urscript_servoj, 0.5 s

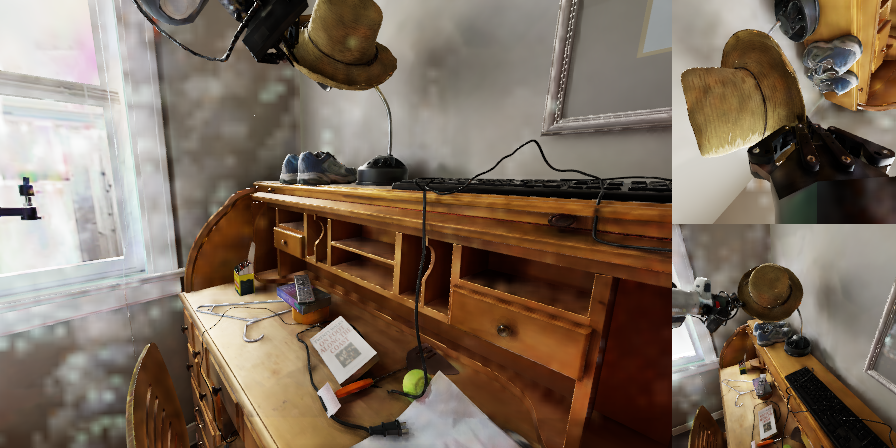R joints 86 -16 -90 -90 37 155 -99, 743 -122 730, 92 28 -26, -38 65 -66, 5. Camera 239 -661 458, 77 61 -18, 62 -78 1
servoj([1.5072, -0.2839, -1.5642, -1.5753, 0.6428, 2.6975, -1.7267])
rq_move(241)

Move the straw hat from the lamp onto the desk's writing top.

servoj([1.3550, -0.2961, -1.4556, -1.5310, 0.6436, 2.6084, -1.7201])
rq_move(255)
